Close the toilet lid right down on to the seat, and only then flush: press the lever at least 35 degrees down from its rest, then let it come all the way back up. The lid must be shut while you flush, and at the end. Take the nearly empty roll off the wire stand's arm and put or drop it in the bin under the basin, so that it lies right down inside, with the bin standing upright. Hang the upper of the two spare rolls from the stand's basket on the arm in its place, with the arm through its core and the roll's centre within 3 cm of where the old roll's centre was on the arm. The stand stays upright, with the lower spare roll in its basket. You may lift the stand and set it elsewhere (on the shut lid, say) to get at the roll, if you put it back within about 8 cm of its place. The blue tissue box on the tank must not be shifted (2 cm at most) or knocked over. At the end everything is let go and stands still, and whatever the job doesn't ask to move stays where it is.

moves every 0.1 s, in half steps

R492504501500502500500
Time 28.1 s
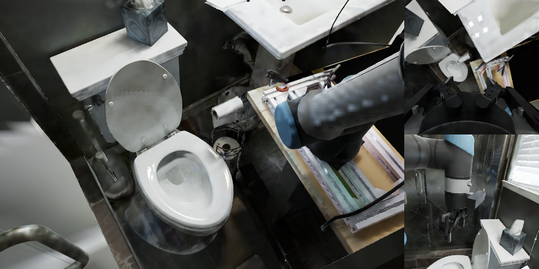C556 R541608425501600501600499500085

R484508502500504502500
R461522504502510504500
R441532505503516506500
R411552508503524508495
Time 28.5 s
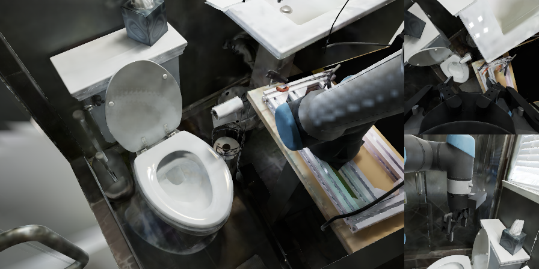C556 R537610426500600502600501496085

R384568509505532511495
R356584510507538513491
R336596512506544515491
R324604510506548517492
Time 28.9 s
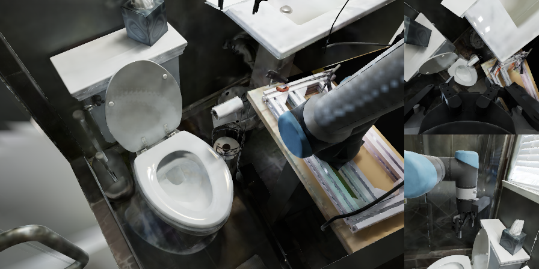C556 R521618428495600505598506482078

R316608511506550517492
R312610511506550519492
R312612511508550519493
R310612511508550519492
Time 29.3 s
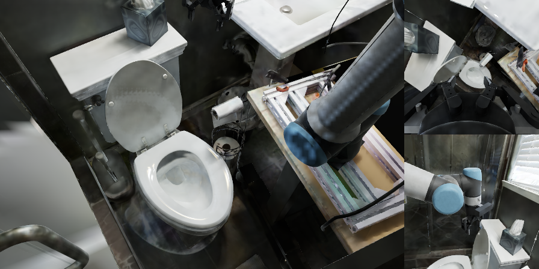C556 R498631430489599510591514462071

R310612511508552519493
R310610511508552517493
R311610513508552517493
R311610513508552517492
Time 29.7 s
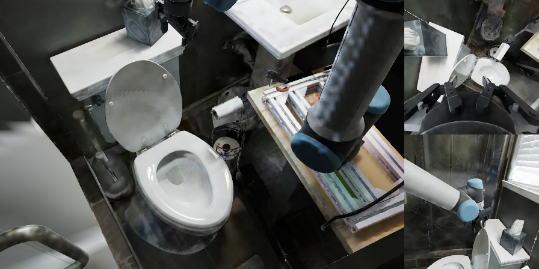C556 R475644432484597517580522444064

R311610513508550517493
R315610513508550517492
R321610514508548517493
R347606515506540515495
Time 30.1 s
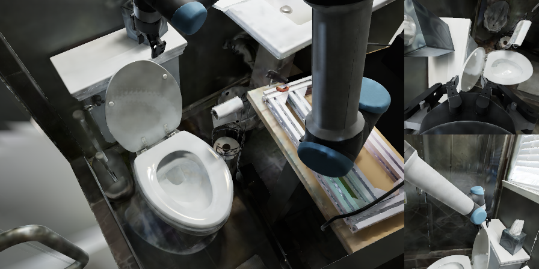C556 R453656434482595524564530430057

R373604518505532513500
R409600520503522508500
R437598521502514504500
R459594522502508502500
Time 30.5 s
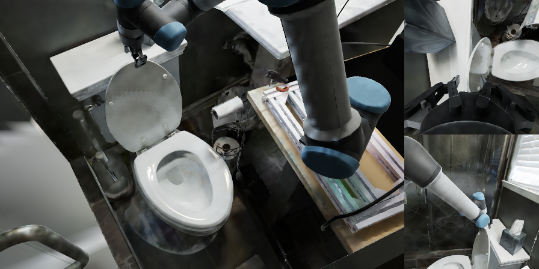C556 R441667436480594527555534424054

R471592523
R480580520
R486566517
R493546511
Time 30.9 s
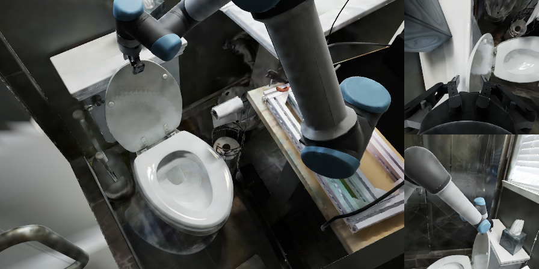C556 R437677439480594528554534423054

R497530508
R500518504
R500512502
R502506500
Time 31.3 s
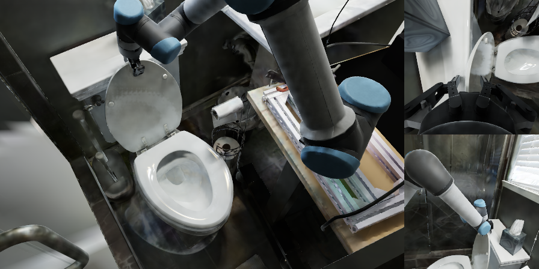C556 R437680440480594528554534423054

hold
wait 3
R507496491
R512496483
R524492464
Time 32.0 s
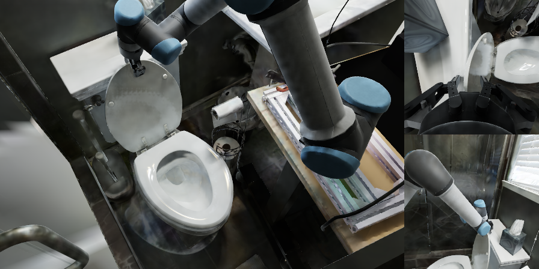C556 R438681439481594528554534423054

R534486450502500502500
R546486429504500502500
R556484414507500505500
R570490393509500507494
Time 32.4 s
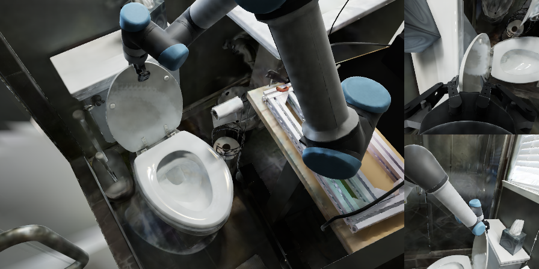C556 R443679432480593529554536423054

R582494377511500509494
R596502362515498512491
R604510349517498512491
R613522340521498514493
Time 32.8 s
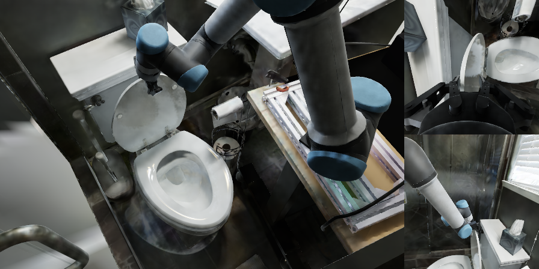C556 R454680416476591534552542426047

R618532332522500517494
R620546328524500519494
R622558329526500519494
R622574331528500521494
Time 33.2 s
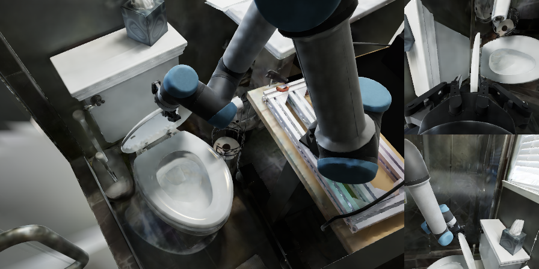C556 R468686396470585543549553431041

R619586334528500521495
R617600340530500521500
R612610344530500523500
R607624351532500524500
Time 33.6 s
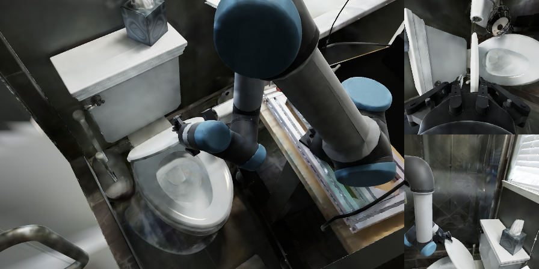C556 R481698376463576553544565438037

R605636359534500524500
R597648368533500526500
R592656378533500526500
R583664389533498526500
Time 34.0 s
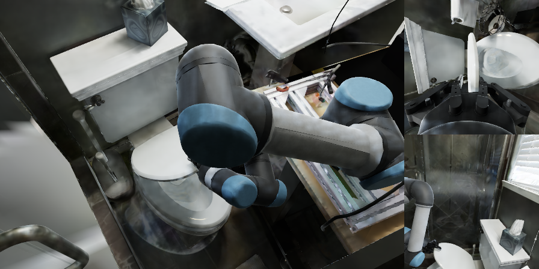C556 R493716360457564563537577448037

R578670398531498526500
R569672409532498524500
R562670418530498523500
R552664431528500521500
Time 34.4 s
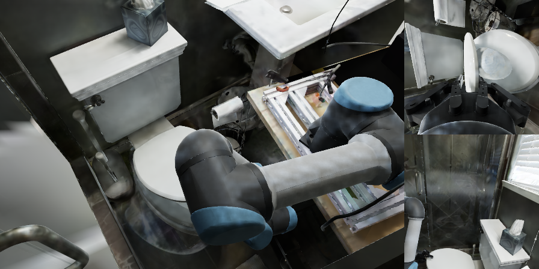C556 R501736349451551571530586459037

R543658440526500521500
R536646452522500519500
R529636459520498516500
R522620468517498514500
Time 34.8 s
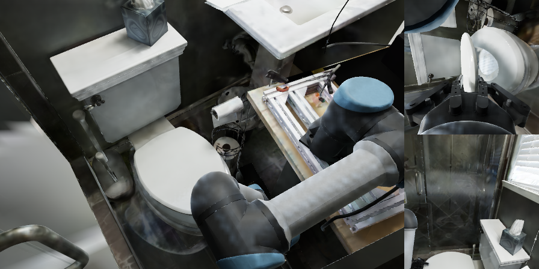C556 R506755343448540575523592467037

R517606474515498512500
R514592479513500510500
R512582481511500507500
R519564472507500507500
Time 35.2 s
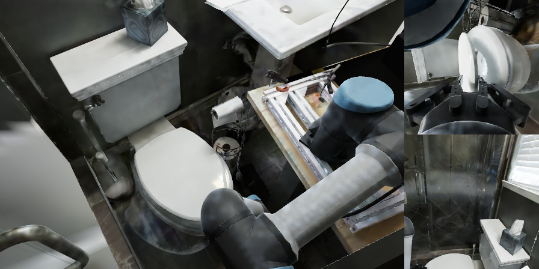C556 R508767340446534577520594473037

R527546461506500505500
R534530448
R500500500500500500500
R500500500
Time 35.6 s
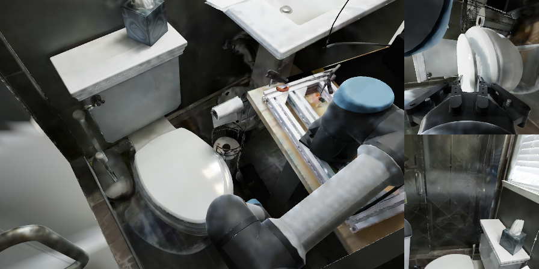C556 R509770338446532578519595474037

R495496506
R495496506
R498498504
hold
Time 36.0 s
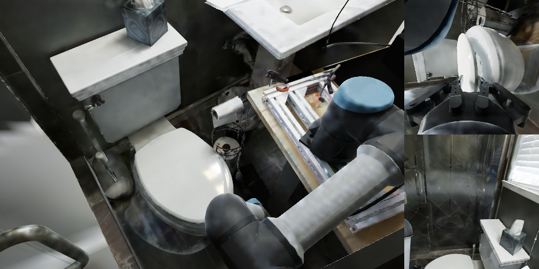C556 R509770339446532578519595474037

hold
hold
hold
R501504494
R503508488502500502500
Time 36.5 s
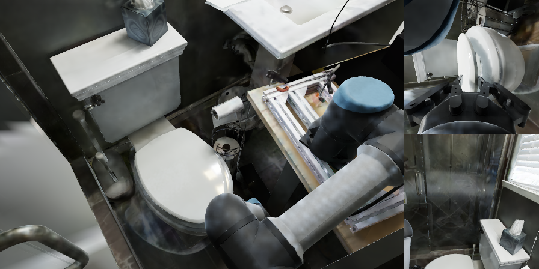C556 R509770339446532578519595474037

R511510477
R518510466
R525506455
R530502447
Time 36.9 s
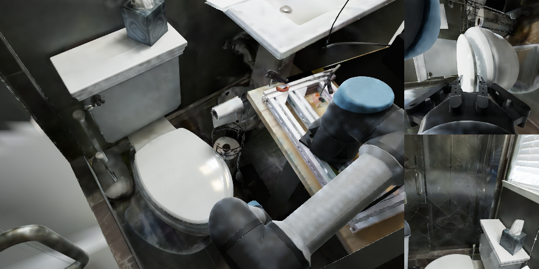C556 R511772336446532578519595474037

R530500449
R528498453
R520496466
R513496477
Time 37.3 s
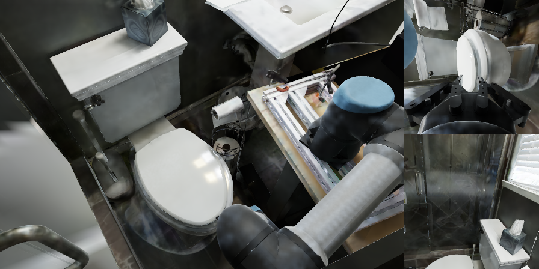C556 R514772330446531578518595475037

R508496485
R503496490
R501498492
R499498494
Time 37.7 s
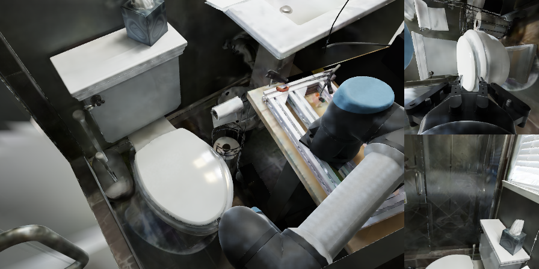C556 R515772329446531578518595475037

R498498496
hold
hold
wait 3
R494480501
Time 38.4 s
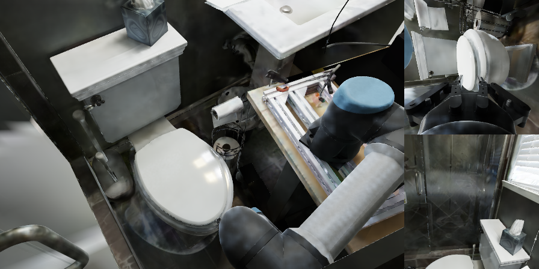C556 R515771329446531578518595475037

R488460501
R467418504
R447380508
R416366533
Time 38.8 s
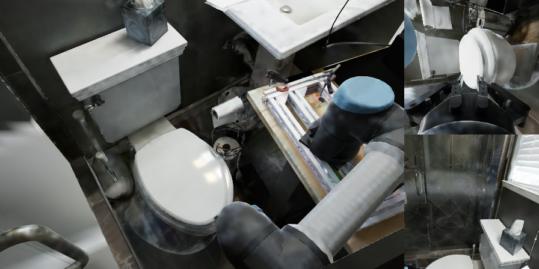C556 R512763329446532578518595474037

R389364556498500500500
R366376581498500500493
R352384600496500500493
R342392611496500500489
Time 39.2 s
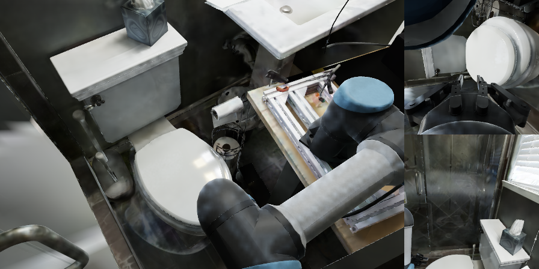C556 R496748337446533577519594473034

R338396618496500500489
R333398620498500500491
R331400622498500500493
R331400622498500498493
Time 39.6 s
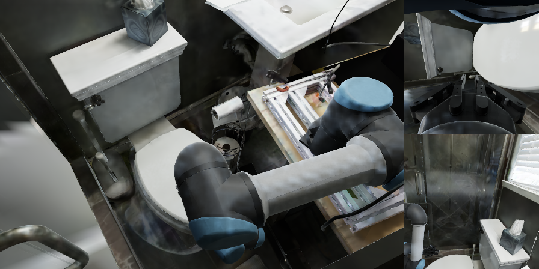C556 R477736351446535577520594471025

R331400622496500498493
R331400622496500498493
R329400622496500498494
R329402623496500498492
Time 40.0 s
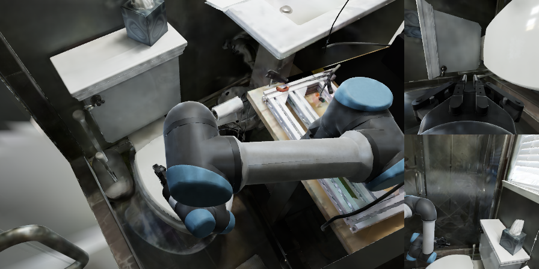C556 R457725365447537576521593470018

R329402623496500498493
R329402623496500498492
R331402622496500498492
R331400622496500498492
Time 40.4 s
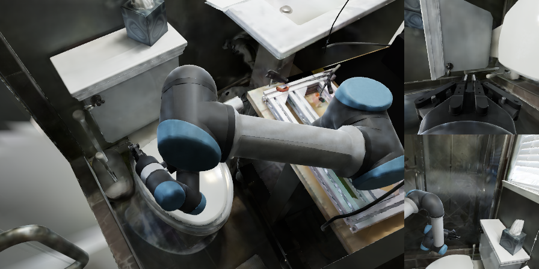C556 R436713379447539575523592468011

R331400622496500498493
R336404618496500498493
R340406615496500498494
R360416603496500498495
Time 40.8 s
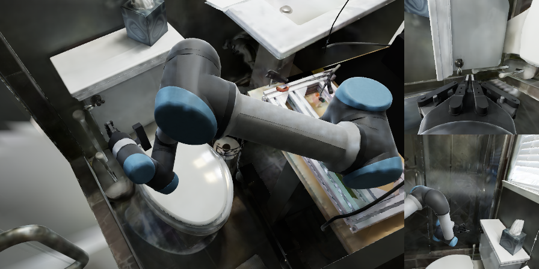C556 R419704391447540575524591467006

R377426591496500500495
R408444570
R430458552
R456472533
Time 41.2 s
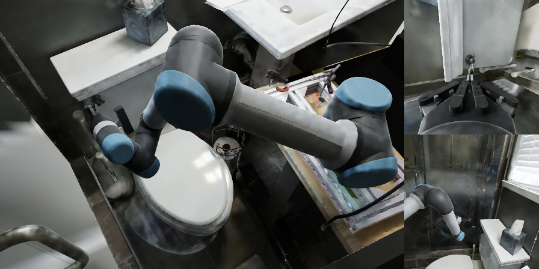C556 R405696401447542574524591466001

R473482521
R485490512
R491494507
R495496506
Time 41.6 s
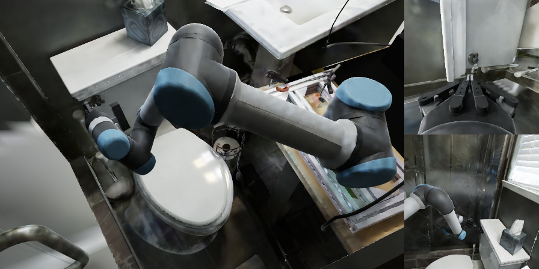C556 R402694403447542574524591466001

R498496504
hold
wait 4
R495504506
R490506515
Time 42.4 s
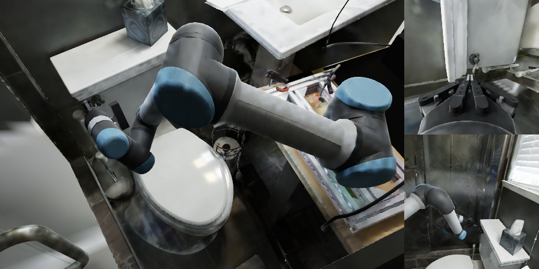C556 R401693404447542574524591466001

R474512533
R462518550
R462530554
R462540552
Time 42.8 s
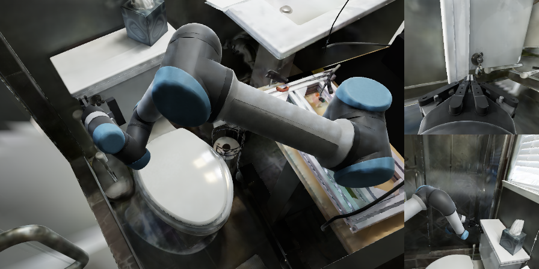C556 R397694409447541574523591466001

R473550539
R481558528
R490564519
R493566511
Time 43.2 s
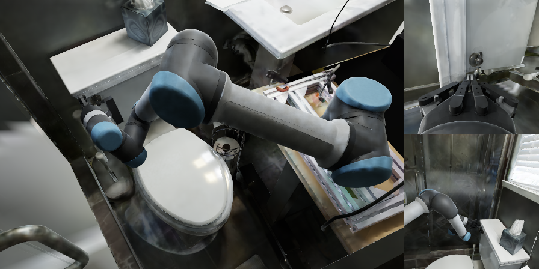C556 R394699413447541574523591466001

R497562508
R497558506
R500546504
R502534504
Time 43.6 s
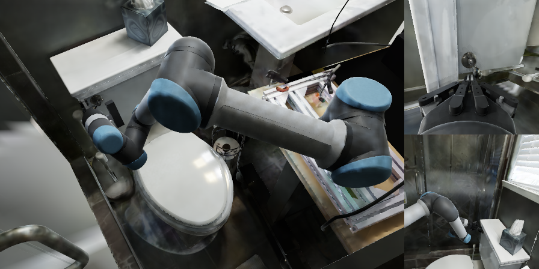C556 R393704414447541574523591466001

R502526502
R504520500
R504516500
R504514500
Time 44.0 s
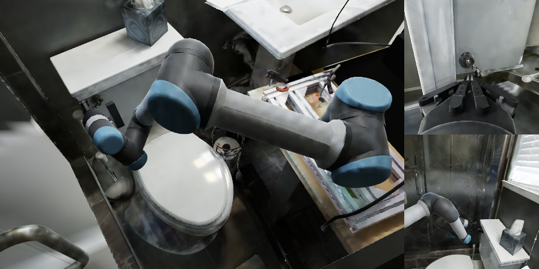C556 R393706414447541574523591466001

R504512500
R502510500
R502506498
hold
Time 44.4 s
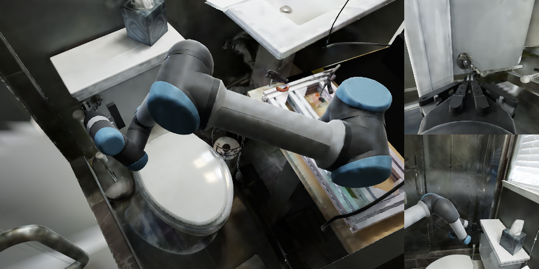C556 R394707414447542574524591466001

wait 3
R500488500
R500478498
R500454498
R500432496
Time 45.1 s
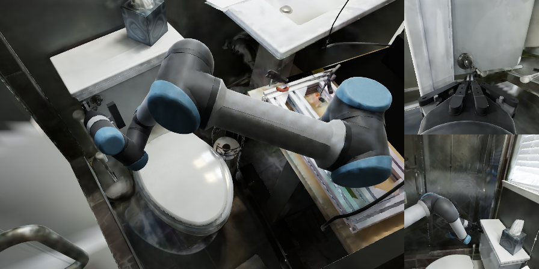C556 R394706414448542574524591466001

R525426475
R550428451
R582440433498502496499
R606452419497504494499
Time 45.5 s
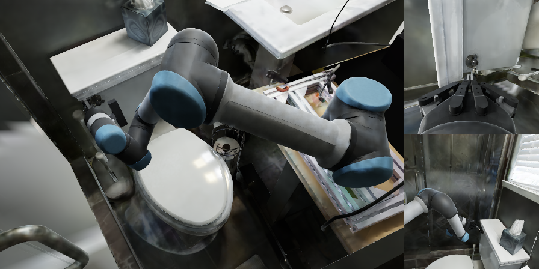C556 R399699409448543574525590465001

R638474439490510479514
R661492462484516466510
R684510493477522453521
R702524515472528443521
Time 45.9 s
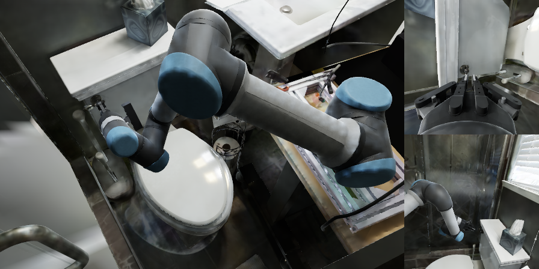C556 R414698404456551574532586460012

R712532530471530434522
R719536539470532430521
R723538543468534428525
R725538544468534428523
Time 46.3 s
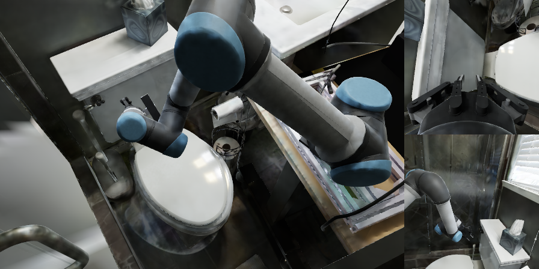C556 R443703408486571569549566443033

R725538544466534428525
R725538544466534428523
R723538541466534428525
R723536541466534428522
